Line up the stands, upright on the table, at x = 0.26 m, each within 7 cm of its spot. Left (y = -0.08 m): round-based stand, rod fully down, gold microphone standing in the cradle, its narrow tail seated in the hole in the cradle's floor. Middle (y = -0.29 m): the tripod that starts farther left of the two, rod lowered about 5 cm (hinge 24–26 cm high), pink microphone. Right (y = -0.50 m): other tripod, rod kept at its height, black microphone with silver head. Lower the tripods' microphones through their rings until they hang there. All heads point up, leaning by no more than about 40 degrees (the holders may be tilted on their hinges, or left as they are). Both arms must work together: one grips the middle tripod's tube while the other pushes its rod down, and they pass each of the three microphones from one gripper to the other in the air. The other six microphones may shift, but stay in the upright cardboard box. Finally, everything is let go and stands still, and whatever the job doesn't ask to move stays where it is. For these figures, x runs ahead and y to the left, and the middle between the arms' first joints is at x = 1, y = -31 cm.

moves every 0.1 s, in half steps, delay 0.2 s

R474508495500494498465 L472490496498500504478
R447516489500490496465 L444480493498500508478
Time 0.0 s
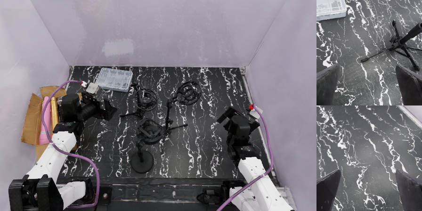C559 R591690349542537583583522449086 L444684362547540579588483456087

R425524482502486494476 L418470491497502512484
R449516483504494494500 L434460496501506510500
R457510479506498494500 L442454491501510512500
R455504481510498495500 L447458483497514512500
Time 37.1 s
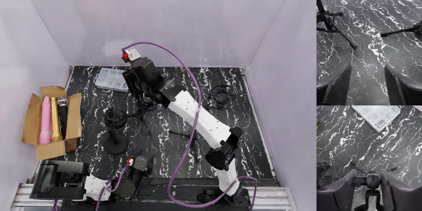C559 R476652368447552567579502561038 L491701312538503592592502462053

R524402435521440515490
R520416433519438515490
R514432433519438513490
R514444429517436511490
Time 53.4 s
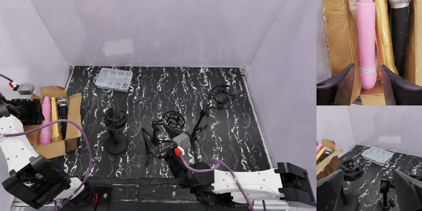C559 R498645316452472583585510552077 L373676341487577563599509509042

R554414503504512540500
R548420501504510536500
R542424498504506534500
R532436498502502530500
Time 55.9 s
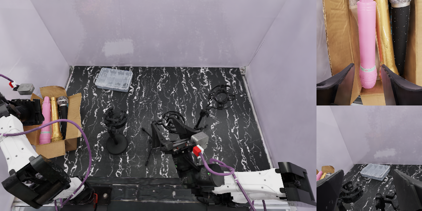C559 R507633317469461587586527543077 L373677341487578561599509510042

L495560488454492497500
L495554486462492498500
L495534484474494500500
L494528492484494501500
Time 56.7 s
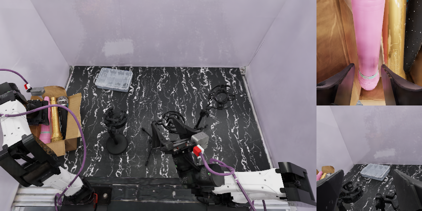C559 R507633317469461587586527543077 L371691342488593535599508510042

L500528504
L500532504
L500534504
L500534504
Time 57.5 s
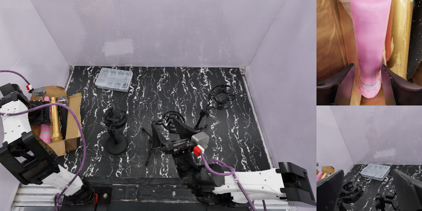C559 R507632317469461586586527543077 L370695343488593535599509511042

L502516498
L502516496
L502514496
L502510498
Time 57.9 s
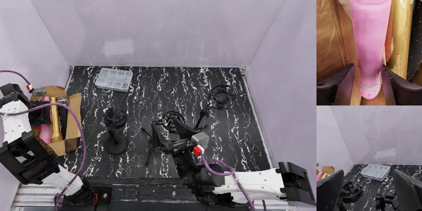C559 R507632317469461586586527543077 L370695344488593535599509511042

L500504500
hold
hold
hold
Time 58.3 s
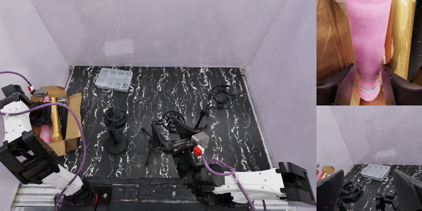C559 R507632317469461586586527543077 L371697343488593534599509511042

L502500500
L502498498
L502498500500500500460
L502498500500500500460
L502498498500500500468
L502498498500500500468
L502498498500500500468
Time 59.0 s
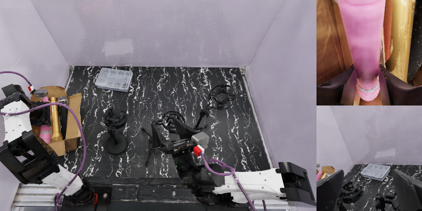C559 R507632317469461586586527543077 L371697343488593533599509511033

L506476500
L508454500
L516422503
L520396501
L540392498498494492490
L563402490493490484490
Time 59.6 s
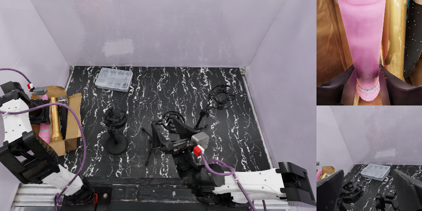C559 R507632317469461586586527543077 L372691345487593534599510511033

L587432483488484473490
L601456478484482467490
L604472474484480463490
L604476474486478461490
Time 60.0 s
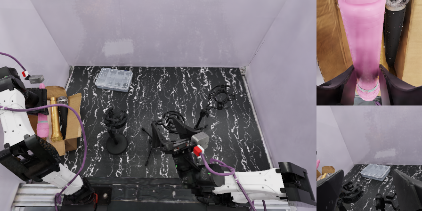C559 R507632317469461586586527543077 L379676347490593535599506514033

L603472478490476461490
L607468482492474461490
L611466484494474462490
L613464484496474464490
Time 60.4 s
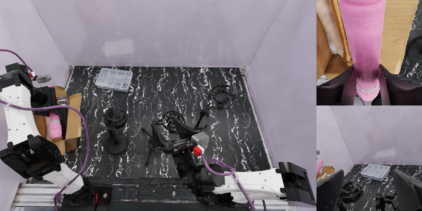C559 R507632317469461586586527543077 L393675345501596528597492523033

L613462482496474464490
L585462481500480472490
L585462477498480472490
L590464475498480470490
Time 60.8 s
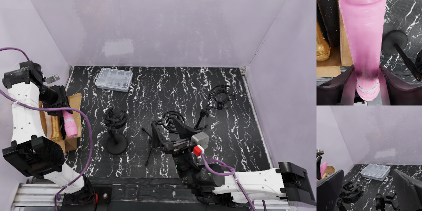C559 R507632317469461586586527543077 L407673345512596524592480533033

L604466476494478466490
L585472477496484472490
L588470475494482470490
L588470475492482469490
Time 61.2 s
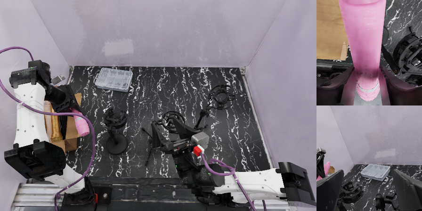C559 R507632317469461586586527543077 L417671344519595524587472540033

L602470474490480465490
L585470477492486471490
L585468477490484469490
L585464481488482467490
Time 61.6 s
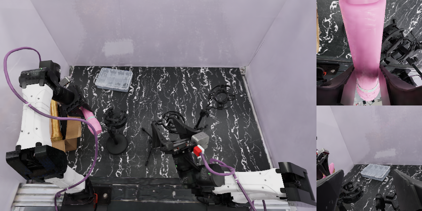C559 R507632317469461586586527543077 L430669343529593522580464548033

L597462480484482465490
L607456478482484461490
L607454478478482461490
L597452482478482461490
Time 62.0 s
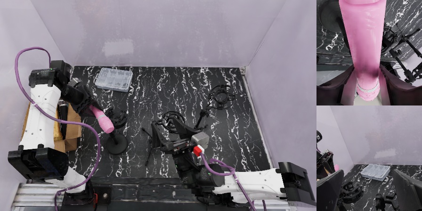C559 R507632317469460586586527543077 L442667343538591519572458556033

L595448483476482461490
L595444487474484458490
L587446491476486463490
L589442493474486460490
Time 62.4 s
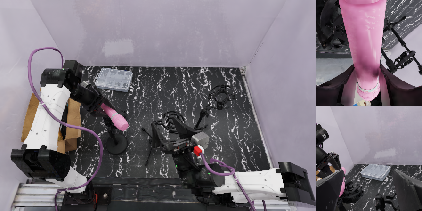C559 R507632317469460586586527543077 L456663341549586513562455565033

L591440493472486458490
L581442493476488463490
L584438495476488459490
L586434497474486456490
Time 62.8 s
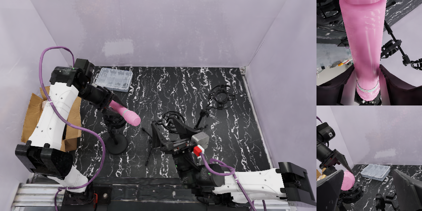C559 R507632317469460586586527543077 L468659340560580506551456574033

L572438498478488461490
L572440494476488461490
L564446494476488463490
L565448492476490465490
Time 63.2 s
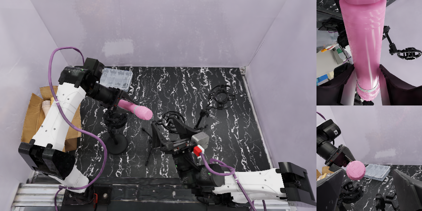C559 R507632317469460586586527543077 L479654340570571502540457581033

L549454489482494471490
L539448488486494471490
L533452486488494473490
L531454482489496475490
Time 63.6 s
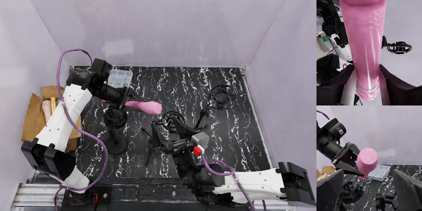C559 R507632317469460586586527543077 L487651340577564499532463587033

L529450480493498476490
L523446479495498476490
L521450481495498478490
L519452479495500480490
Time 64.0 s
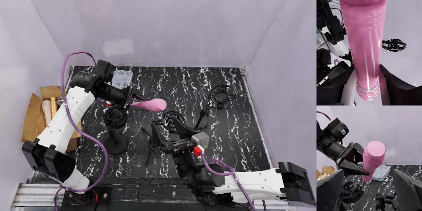C559 R507632317469460586586527543077 L492650340581559498526467591033

L521454479495500480490
L515456481497502482490
L507460480499504484490
L503460482503504484490
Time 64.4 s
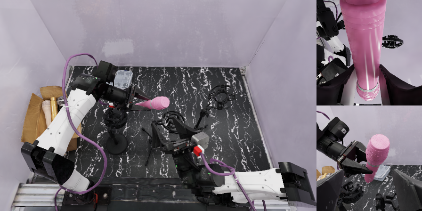C559 R507632317469460586586527543077 L495649340583556499522469593033

L501462482503504486490
L501464482503504486490
L499464480503506488490
L499468482505506490490
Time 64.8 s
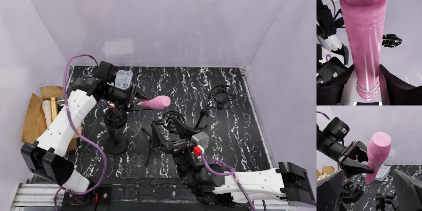C559 R507632317469460586586527543077 L495648340584554499521470593033

L499478488502504492490
L498488494
L500494498
hold
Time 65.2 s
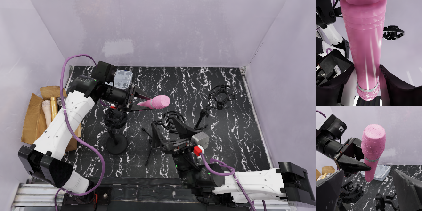C559 R507632317469460586586527543077 L496644337587550497521468592033

hold
hold
R495492524498498502500
R491484544496496502500
R489480551494496502500
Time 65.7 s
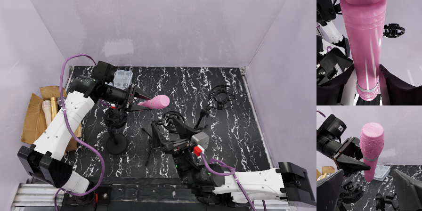C559 R507632317469460586586527544077 L496644337587549497521468592033

R485476549494494502500
R480484537496492500500
R478492535496492498500
R480496529496494498500
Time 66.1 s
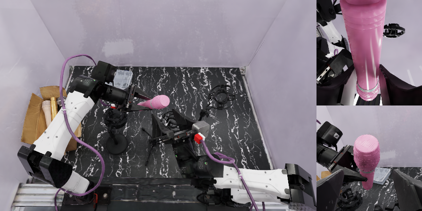C559 R507629324470461587585530543077 L496644337587549497521468592033

R481496525496496498500
R481496521
R483498521
R487496523
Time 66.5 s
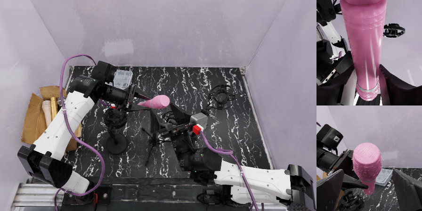C559 R505627328468462587584531544077 L496644337587549497521468592033

R491494523
R491496522
R493498516
R493500510
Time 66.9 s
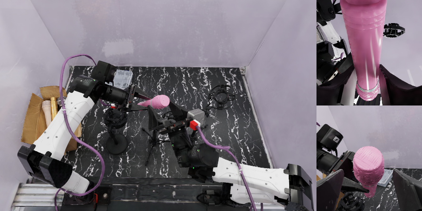C559 R504627330467463587584530545077 L496643337587549497521468592033

R496500508
R498498508
R500498508
R500498508
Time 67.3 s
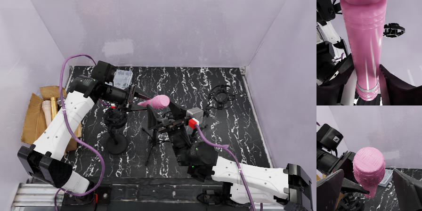C559 R503627331467463587584530545077 L496643337587549497521468592033

R500500506
hold
hold
hold
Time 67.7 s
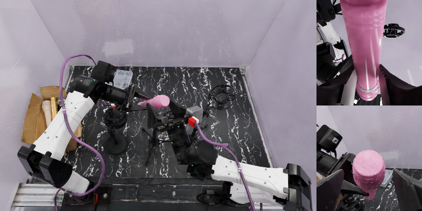C559 R503626332467463587584530544077 L496643337587549497521468592033

hold
hold
R504498500500500500482
R504498500500500500482
R504500500500500500460
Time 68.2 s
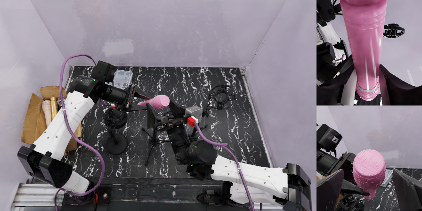C559 R503627332467463587584530544075 L496644337587549497521468592033

R504498500502500500460
R504498498502500502460
R504498498502498500460
R504498498502500500460
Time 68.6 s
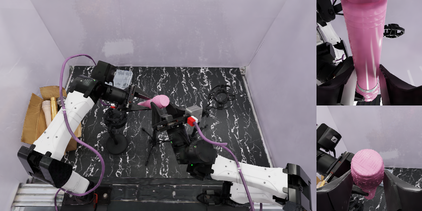C559 R503627332467464587585530544045 L496644337587550498521468592033

R504498498502500500460
R502498498 L500502500500500500516
R502498498 L500502500500500500516
R502498498 L500502500500500500515
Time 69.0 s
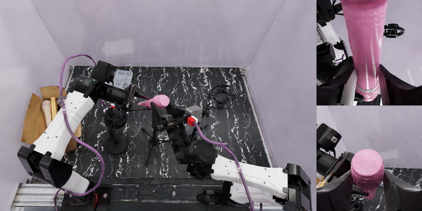C559 R503627332467464587585530544045 L496643337587550498521467592033

R504498498
R504498498
R504500498
hold
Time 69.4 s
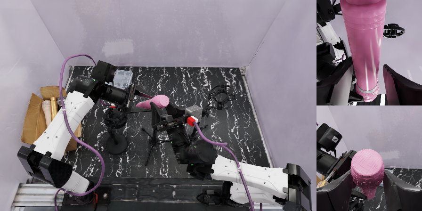C559 R503627332467463587584530545045 L496643337587550498521467592048

L472488498500500500508
R500504500 L446472499500500502508
R500504500 L448472497500502502506
L445480487502504504500
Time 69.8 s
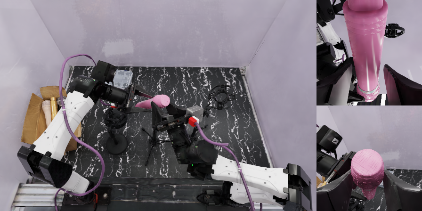C559 R503626332467463587584530545045 L495643337587550498521466592053

L448500469499510510500
R520482507490500495490 L454514459503514516487
R537460514483500489490 L458518456511514521487
R545448519481498489490 L470526456513514521490
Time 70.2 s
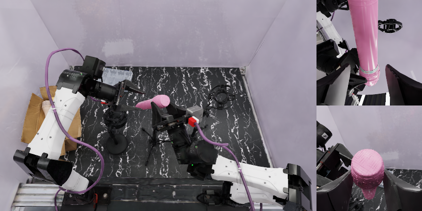C559 R503626332467463587585529545045 L487638337585552501522462590054

R549428519477496489490 L476532459517514525500
R541444520473494482490 L479528455522514529500
R523474519469492476490 L482526457520512527500
R525482521466492472490 L486528457522514531500
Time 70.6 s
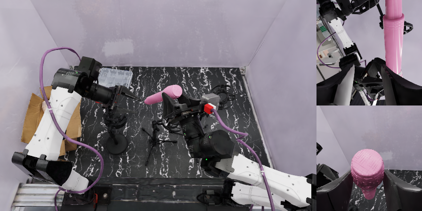C559 R512617334469467589586530541045 L484640333582558500530458586043

R529484520460490468490 L490530459524516533500
R521490515465492474490 L490528467518514529500
R521500513461492474490 L492528471522514531500
R519524511458490470490 L491526475528514534500
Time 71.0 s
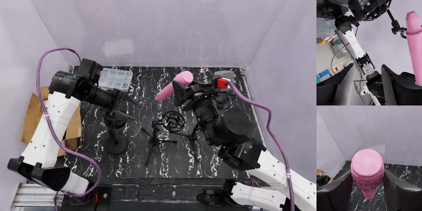C559 R520604338466481592589526538045 L483643328573568503542451576043

R529540516452492465490 L496524472534516538500
R536548508452492469490 L493522476536516536500
R518566501457492474490 L489514487530510530500
R508552492469492484490 L488518495530508530500
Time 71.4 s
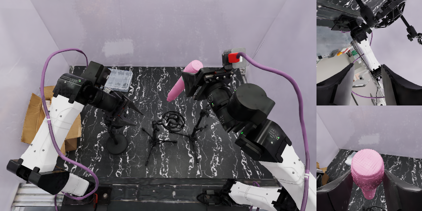C559 R526601341464498593591521536045 L484647324563577505555450567043

R501532490480494493490 L492520498534510532500
R498512496490498499490 L496524496538514536500
R500498502496502504490 L496522500542514536500
R500490504498504506490 L490514507534508528500
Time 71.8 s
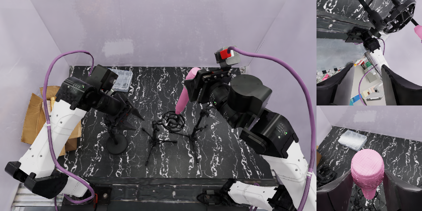C559 R528609340460516590591516537045 L484650321553584511567451556043

R502490504500504506490 L489514513532506528500
R502490504500504506490 L491514516530506528500
R502494502 L493514514531508526500
R502494502 L499512512530510528500
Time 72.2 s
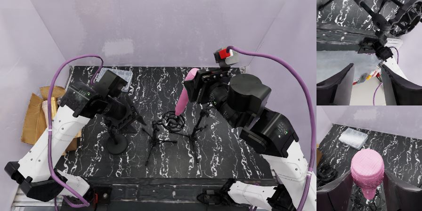C559 R527609340460517590591517537045 L485652319543588520576453544043

R502494502 L499512518532508528500
R502498502 L499512518530508528500
R502500502 L497508522523504521500
R504500502 L493506524517500515500
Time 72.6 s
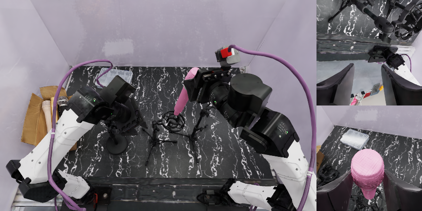C559 R527608340460516590591518537045 L487654318535590527584457533043

L493504524511498511500
L493504520508498508500
L495504516508498506500
L497504516506498506500
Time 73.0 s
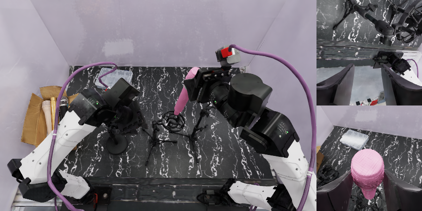C559 R527608340460516590591518537045 L486655319531589532586459529043

L497502512506500504500
L499502510
L500500504
hold
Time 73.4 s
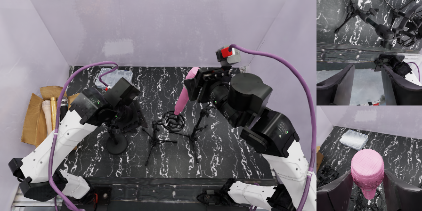C559 R528608340461516591591518536045 L486655321529589534587461529043

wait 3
R496512496
R492522494498500500490
R490534491
R489538489
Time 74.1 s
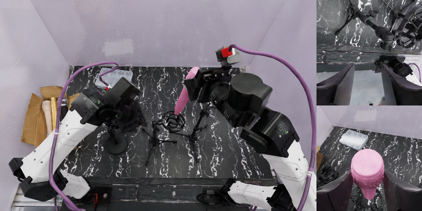C559 R528609340461517591592518536045 L486655321529589535588461528043

R487538487
R487534489
R486528491504498506490
R486522493504498506490
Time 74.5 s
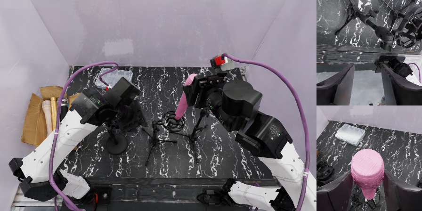C559 R527616340462520591592516535045 L486655321529589535588461528043

R486520495
R488512495
R488512495
R490512493
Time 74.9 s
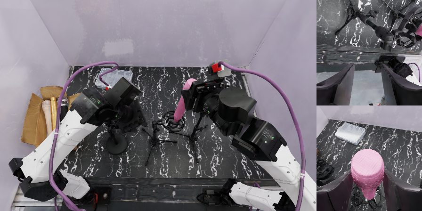C559 R527621339462519591592517535045 L486655321529589535588461528043

R490516491
R488516491
R490514491
R490510493
